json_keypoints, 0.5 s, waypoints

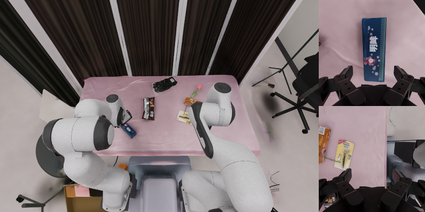R 327 -258 309, 0 0 -100, -100 -1 0, 85. L 402 271 76, 0 0 -100, -74 67 0, 85. Camera -91 -20 1162, 51 3 -86, 5 -100 0
{"right": {"points": [327.4, -257.2, 428.8, 379.5, -257.3, 308.6, 274.6, -258.2, 309.0]}, "left": {"points": [401.9, 271.0, 196.3, 363.3, 305.7, 76.1, 441.4, 235.5, 76.6]}}

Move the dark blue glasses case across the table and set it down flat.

{"left": {"points": [383.4, 253.0, 164.7, 344.4, 287.5, 44.6, 422.8, 217.8, 44.9]}}
